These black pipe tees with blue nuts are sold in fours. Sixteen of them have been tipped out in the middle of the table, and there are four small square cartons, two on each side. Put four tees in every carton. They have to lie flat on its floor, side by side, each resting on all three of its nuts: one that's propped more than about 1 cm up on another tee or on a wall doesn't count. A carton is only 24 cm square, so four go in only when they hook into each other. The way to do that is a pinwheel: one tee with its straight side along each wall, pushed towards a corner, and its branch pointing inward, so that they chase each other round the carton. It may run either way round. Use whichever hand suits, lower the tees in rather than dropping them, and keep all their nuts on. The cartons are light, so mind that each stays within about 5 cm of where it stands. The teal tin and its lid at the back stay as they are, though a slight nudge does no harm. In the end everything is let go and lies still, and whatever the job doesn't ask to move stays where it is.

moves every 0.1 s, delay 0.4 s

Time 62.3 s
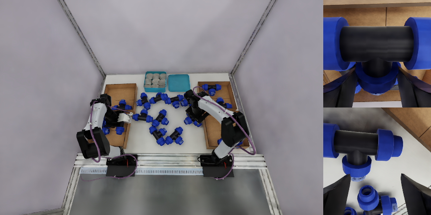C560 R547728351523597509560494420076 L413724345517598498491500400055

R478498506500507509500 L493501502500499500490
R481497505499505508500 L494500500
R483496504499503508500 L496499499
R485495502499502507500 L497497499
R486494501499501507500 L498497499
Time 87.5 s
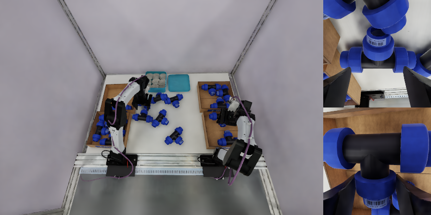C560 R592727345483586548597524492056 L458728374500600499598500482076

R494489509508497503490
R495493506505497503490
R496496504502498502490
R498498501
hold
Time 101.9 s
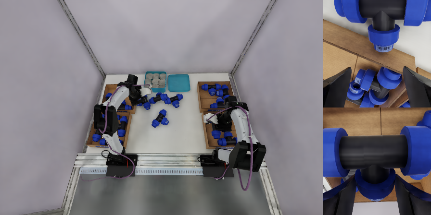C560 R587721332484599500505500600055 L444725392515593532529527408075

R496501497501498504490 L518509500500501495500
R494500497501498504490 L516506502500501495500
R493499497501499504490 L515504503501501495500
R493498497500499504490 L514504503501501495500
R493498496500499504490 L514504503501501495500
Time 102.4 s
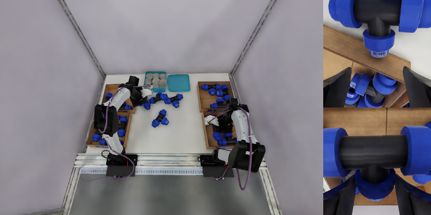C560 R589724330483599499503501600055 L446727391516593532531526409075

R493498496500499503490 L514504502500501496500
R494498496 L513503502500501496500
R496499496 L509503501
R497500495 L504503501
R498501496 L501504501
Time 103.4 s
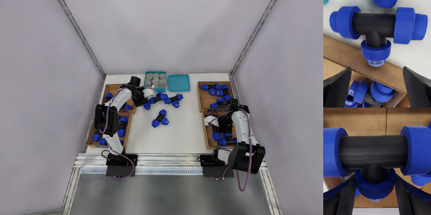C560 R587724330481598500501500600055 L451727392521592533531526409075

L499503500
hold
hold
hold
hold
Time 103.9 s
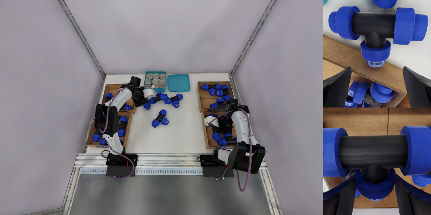C560 R587724330480598500501501600055 L451728392521592533531525408075

R497504503501501500490 L499506505501500500495
R493508505 L498513510502500500495
R493519506502501499490 L497523513
R495526509503502499490 L495531513
R496531509504502499490 L494532509
R496530511504502499490 L493530507
R496526512505501499490 L494522506
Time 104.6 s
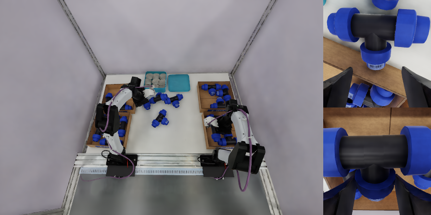C560 R586726329480598498500502600055 L451731394521592533531526409071

R497522512504501499490 L494516506502500500500
R498516510504502499490 L495509505
R499513509503502499490 L495506504
R499507508503501499490 L495503502
R500504507 L495503501
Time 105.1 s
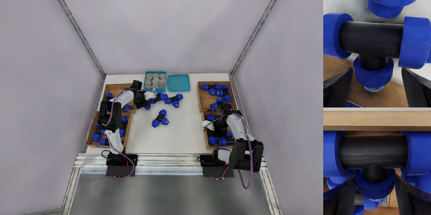C560 R584737327480598496501504600055 L450741395520592532532525408071

R500502507503500500514 L495503500
R500502507503500500509 L495503500
R500502507503500500508 L496503499
R500501506 L497502499
R500501505 L498502499
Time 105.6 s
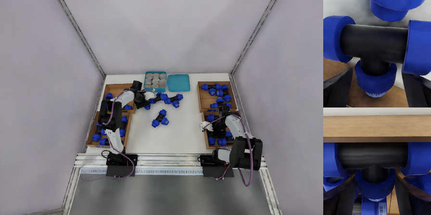C560 R583740328480598497502503600055 L450742396521592533532526409071

R500501503 L499501499
R499495500500500500500 L499501499499500500460
R499489496498500500500 L498501499499499500460
R499477495 L499501499499500500460
R499464496 L500500499499500500460
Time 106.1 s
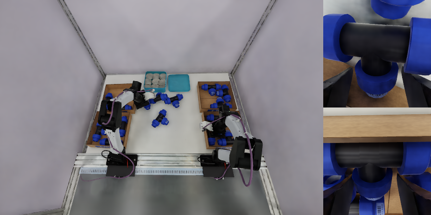C560 R583741329481598499502502600063 L450743396521592534531526409070

R500452500 L500494496498500501460
R500446501501501500500 L501487494497500501460
R491456508500506498500 L503476491497500501490
R482466514499511497500 L505465490497500501490
R472480521499516497506 L507453492
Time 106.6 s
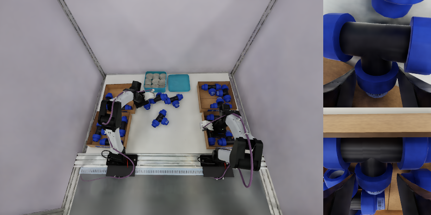C560 R583736329481598498502502600063 L449743396521592534531526409056

R472490525498521496506 L509441495
R474494528499525495512 L508431501504499500490
R474494534502527494508 L507424504506499499490
R474493538505528494506 L498428508507493500490
R473492540506528495500 L488435509505487501490
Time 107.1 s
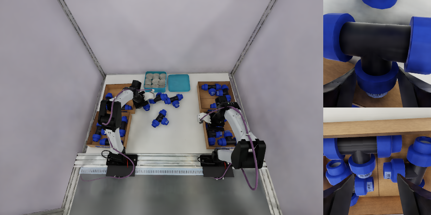C560 R575724336481598500508502600068 L448740392519595525531518407056

R473493540506528495500 L478448511504480501490
R473493541507527496500 L470458514503475501490
R472493541507527496500 L463472515502472502490
R472493540507527497500 L462482515501471502490
R471492541508527498500 L464488514500471502490
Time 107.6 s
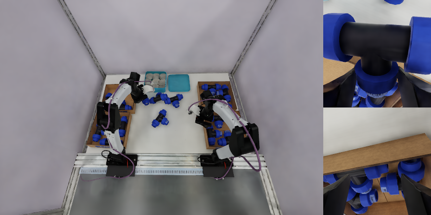C560 R563726346486599501533504594076 L448721396518594529537521410056

R471493541508526498500 L465487515501471502490
R470493541509526499500 L465484517503471502490
R470493541509526499500 L465482517504470502490
R470493541509526500500 L464482517504470502490
R470492542509526500500 L465483517504470502490
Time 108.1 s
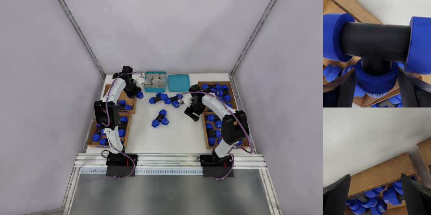C560 R551727357489599505555502584076 L435717401507595531561520424056

R469492542509526501500 L464486517505470503490
R469492541509525502500 L464490516505470503490
R470493540509525502500 L463494515505470504490
R472493538508524503500 L465496516506471504490
R481492530507519501500 L474494513506478504490
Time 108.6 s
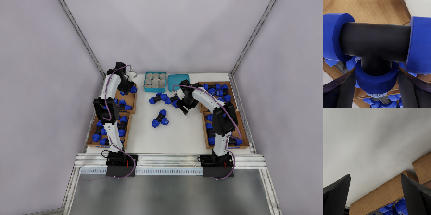C560 R538728369491599511575499566076 L422717407496595531583521448056

R485492526507517501500 L478494511506480504490
R488492523506515500500 L481492511506483503490
R488491523506514500500 L482490514507484503490
R489492522506513500500 L482490513507485504490
R495493516505510499500 L485489509506488504490
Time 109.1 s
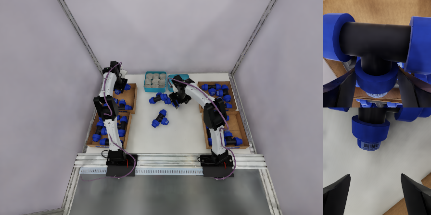C560 R526729381490598519589501545076 L409722412484595528595522477056

R497493514505509499500 L489489507506491504490
R498492514505508499500 L492488507506493504490
R497492515505507499500 L492489508506493504490
R497493516505507499500 L491491509506493504490
R497494515505507498500 L490493509506493504490
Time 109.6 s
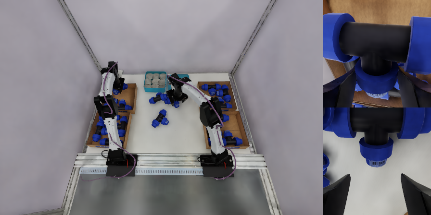C560 R521730386489597521594503534076 L404725414481594527597522491056

R497494514505506498500 L491494510506494504490
R500493512505505498500 L492491510506495504490
R502492510505504497500 L494489510506496504490
R503491509505503497500 L495489509506497504490
R504490509505503497500 L495488509506497504490
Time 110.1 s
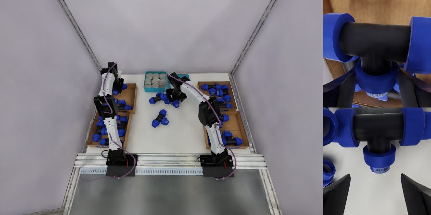C560 R518730389489597523596504529076 L403726414480595526597522495056

R504490509505502497500 L495486509506497504490
R504490510505502497500 L495486509506497504490
R503492509505502498500 L495487508505497504490
R503495506503501498500 L496487508505498503490
R502499502 L498489507504499502490
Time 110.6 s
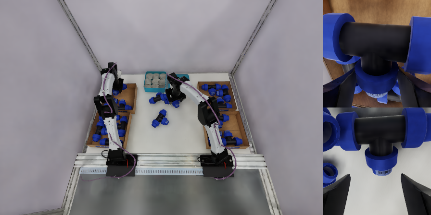C560 R518731389489597523596504527076 L403727415479594526597522497056

L500494504
L501498501
hold
L502500500
L502500499
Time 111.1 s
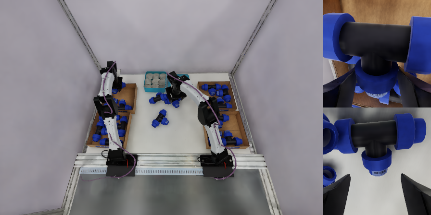C560 R519728391492596527597501526076 L401724417475592529597526500056

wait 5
R498507504501496501494 L501506502501501500490
R497514508503491501494 L500511505
R497526508503492501495 L499522506
R498537506502493500500 L499528505
R500540501500496500500 L500535505
R500536501500497501500 L501536505
R500529501 L500529507501502500490
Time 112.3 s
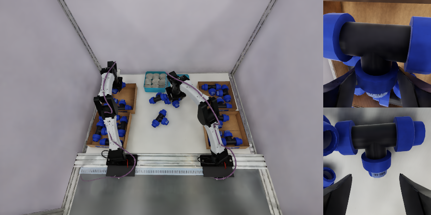C560 R518729392491595529596500528071 L401726418475592530597526501056

R500523501500498501500 L500527507
R499516501 L500526503499502500490
R500511501 L501525500497501499490
R500509500 L501521500
R501507500 L501517500
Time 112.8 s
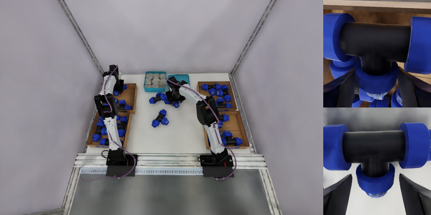C560 R519740392492596527595499532071 L401735419475592531597526501056

R501507499 L501513500
R501507499 L501510500
R501507499499499501460 L501509500
R501505499499499501460 L501509500
R501503500500500501460 L501509500
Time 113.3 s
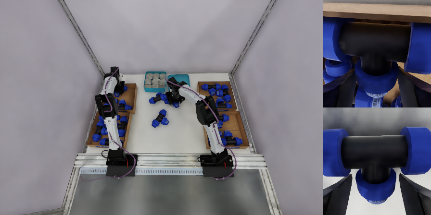C560 R518742393492596528595499532071 L401739419475592530597526500056

R501502500500500501460 L501508500
R501502499500500501460 L501505500
R500502499500500500460 L501503500
R500502499 L501501500500501500514
R500502499 L501501500500501500508
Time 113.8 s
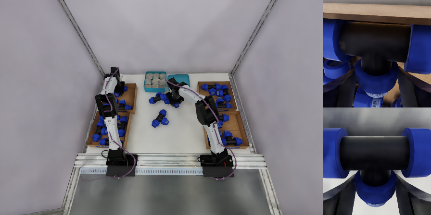C560 R518743392491596528594499533055 L401740419475592529597526500056

R501502500 L501500500500501500507
R501502500 L501501497
R501502500 L501501495
R500502499 L501501495
L501500496
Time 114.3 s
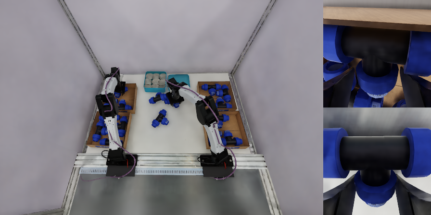C560 R518743392491596528594499533055 L401741420475592530597526500065

R505499500 L502494494
R510496500 L504489492497500500500
R519495501 L506478492497500499500
R529493501 L508465492
R540491501498501500490 L508451497
R549489499497502499490 L507445498
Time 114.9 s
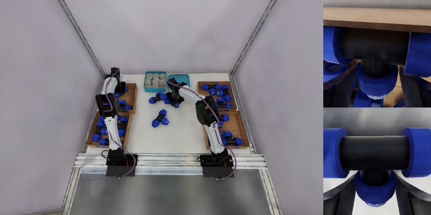C560 R518743392491596528594499534055 L401742420476592530597526499064

R545478497497502498490 L507443499503499500500
R536467494497501497490 L508448498503499499500
R523455493497498497490 L520466496502499497506
R516444493498495498490 L533481497502500495506
R519438498499489498490 L544498494500501494511
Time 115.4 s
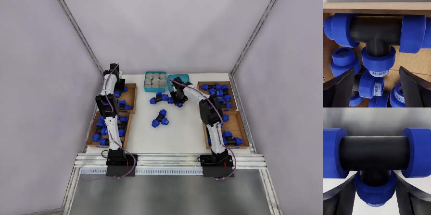C560 R529743393489596527594501533055 L403727420476592531597526498064

R522438503501483498490 L550499493501502493507
R531443503500479498490 L549492495504501492505
R537449501499477497490 L546481500509500492500
R537452499498476497490 L544475505511499492500
R535455498498474498490 L545476505511499491500
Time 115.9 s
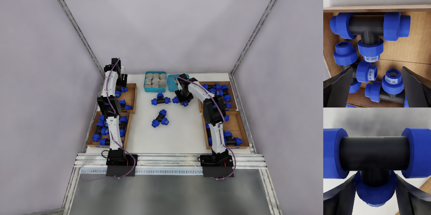C560 R535737392492598520592500539055 L412722420479592532597524495073

R533459498497473499490 L545481505510499491500
R533465497496473499490 L546487502508499491500
R533472496496473500490 L547488502507500491500
R534476495496473500490 L548486503507500490500
R533479494497472502490 L547485503507500490500
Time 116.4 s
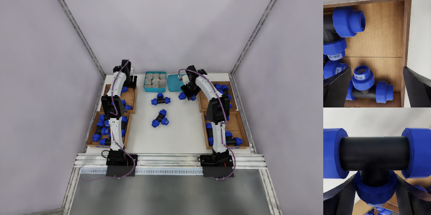C560 R549722395489598517578498563055 L431723417489593535598515491075

R532480496498472503490 L546485502506500490500
R531483496499472504490 L546486501505500490500
R531484497500472505490 L547487501505500490500
R530488497501472506490 L547488502504500490500
R530489498502472506490 L548489503504500490500
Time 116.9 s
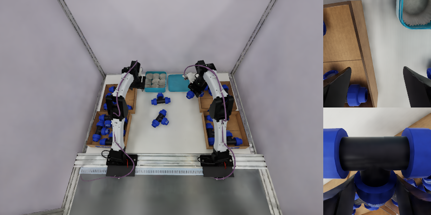C560 R562718397485598509556501583055 L449724416498593537599507487075

R529493498503472507490 L548490504504500490500
R527494499503474507490 L546496504502500490500
R517492498503479507490 L534501504501499492500
R512496497502483506490 L529503505500499493500
R506498497502486506490 L525502504500498494500
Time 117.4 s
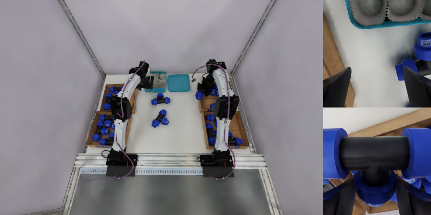C560 R576719399478598505530502596055 L466721414508592539598498483075

R505498496501488506490 L523499506501498494500
R503501495500490506490 L521499503500499495500
R503499496500493505490 L518499502500499496500
R502500494499495504490 L516500501500499496500
R500500494498497504490 L513501500499499497500
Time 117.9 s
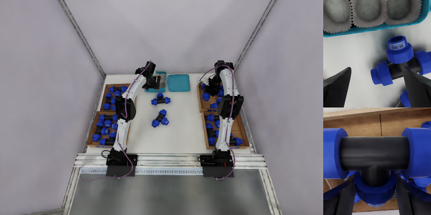C560 R584721400474597503511500599055 L477723414515591539598493481075

R498501493498497504490 L512502501499499497500
R498501493498498504490 L512503502499499497500
R499501492498499504490 L512503501499499497500
R499498493498499504490 L511502500499499497500
R498493494499500504490 L509500500
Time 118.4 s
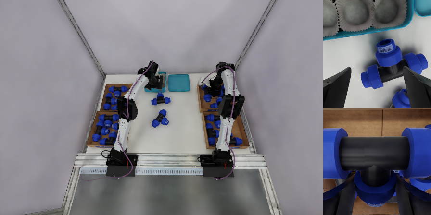C560 R586724400472596502503499600055 L482723415518590539597489480075

R497490495499500504490 L506498501
R497490495499500504490 L505498502
R497490494499500503490 L504498503
R497489494499501503490 L503499502
R497489494499501503490
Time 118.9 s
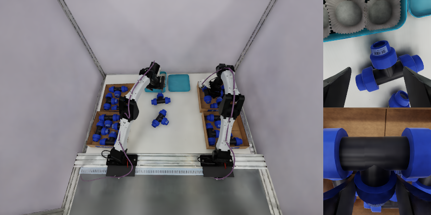C560 R586727400472596500501501600055 L485724414519590538597488479075

R498489495 L500501498
R499490497
R499493498
R499496498
R500498499
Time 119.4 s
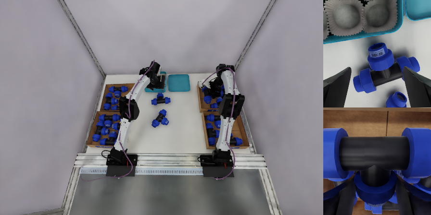C560 R585727399469595499501502600055 L486724415520590539597486481075

R500498500
R500498500
R500498500
hold
hold
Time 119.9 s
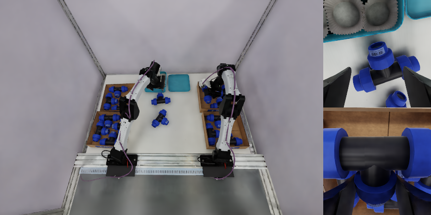C560 R585726398468595498501502600055 L486724415520590538597486481075

hold
R500498501
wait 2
R501503502503501498490 L500501501501497501500
R501507504505502497490 L501502501502495501500
R501518503504502497490 L501505500502490501500
R501524507505502497490 L501508499502485501500
R500530509504501497490 L499506498503481501500
R498533508503501497490 L499498500505478500500
R497528508503501497490 L499490501507479499500
R497523508502500497490 L500483504509480498500
R497517507502500497490 L500485506509486498500
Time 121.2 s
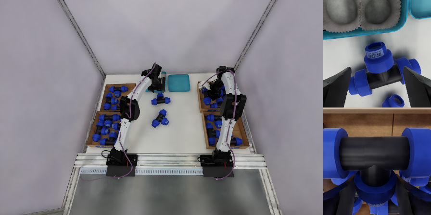C560 R585732396469595499503502600055 L487731413515592536599487490075

R497514505502500497490 L500491508509490498500
R498513502 L500501508508494499500
R499509501 L500509507507495499500
R500504504 L500509507506496499500
R500503503 L500507507506497500500
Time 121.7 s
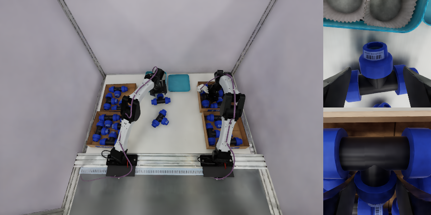C560 R584739397469595501504501600055 L489735411509592538599488506075

R500503502 L499504506506497500500
R500503502 L498505504505497501500
R500503501500499498514 L497503502504498501500
R500503501499500498509 L497498502503498501500
R500503500499500499509 L496497501502498501500
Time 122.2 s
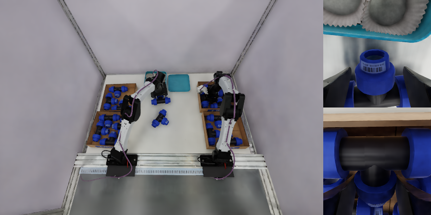C560 R584741397469595501504500600055 L490742411510591540599486508075

R501503499 L496496501502498501500
R501502500 L496496501502498501500
R501502500 L496496500502498501500
R501497498 L496496500502498501500
R500492496497500500500 L496496500
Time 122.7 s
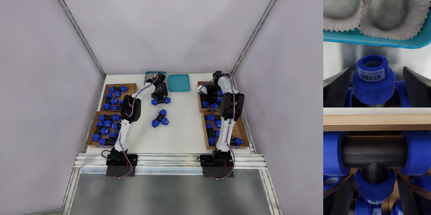C560 R583741397471596501504500600064 L490744412509591541599486508075

R500480494497500500500 L496496500
R500469493497500500500 L497496500
R500462494497500501500 L497496499500500501460
R499457492497500501500 L498496499500500501460
R496456494498500500500 L499496499500500500460
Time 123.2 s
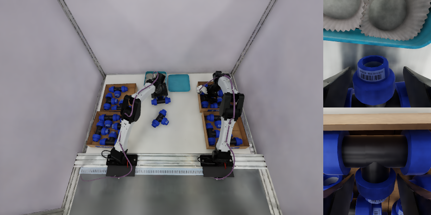C560 R584739397471596501504500600064 L490744412509590543599486509075

R492461492498501500500 L500496499500500500460
R480476487498503499506 L499491497499500500460
R470490484498505498506 L498486496499500501460
R463499479498506498511 L498475496
R462499481500508498507 L499463498499500500490
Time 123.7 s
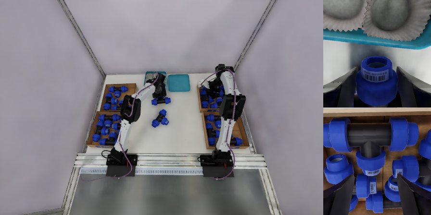C560 R584723399472596505504496600064 L489744412508590543599487510055

R464498484503509498505 L499450503501499499490
R466499487504510498500 L499440508503498498490
R465501488504511499500 L487449506503491498490
R464501488504511499500 L474461503500484499490
R464502488504511500500 L460474501498477499490
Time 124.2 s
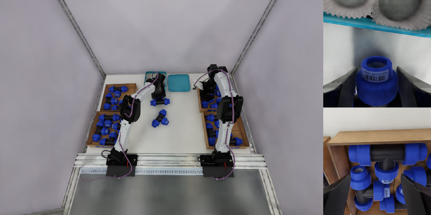C560 R570721391474597501508501600076 L488739409505592539599491511055

R464502488504511500500 L452477504498473499490
R464502488504512501500 L449476506500471499490
R464502488504512501500 L451474505501471499490
R463502488504512502500 L454473504502471498490
R463502488504511502500 L456475503501471498490
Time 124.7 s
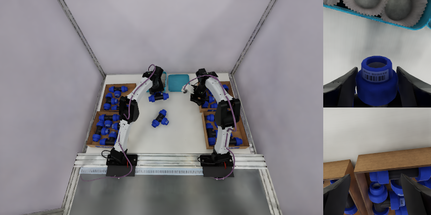C560 R555722383477597505516499599076 L480728410499592538596491526055

R463502488505511503500 L455476503501471499490
R463502488505512503500 L453477504501471500490
R463502488505512504500 L453477503502471500490
R462501489505512505500 L452480502501471501490
R462502489504512505500 L452483501501471501490
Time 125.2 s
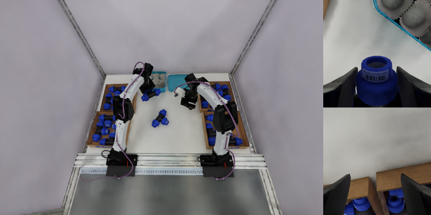C560 R542723377478597509525497597076 L465722411487593534584492554055

R461502489504512506500 L452483502502471501490
R461502489504512506500 L452493503501471502490
R461502489504511507500 L451501502500471502490
R461501489504511507500 L451509503500471503490
R460501490504511508500 L450518503499471503490
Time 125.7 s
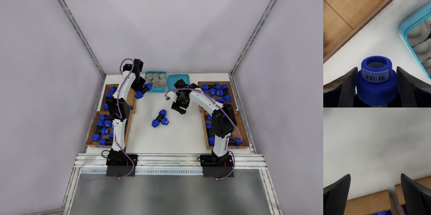C560 R527724370477596514534495594076 L448714412476592530561490578055

R460501490504512508500 L450523504499471503490
R461501490503511508500 L453524506500473503490
R471501495503509507500 L464521506500479503490
R475503497502509506500 L471523506500483503490
R478505499502508506500 L477524506500486502490
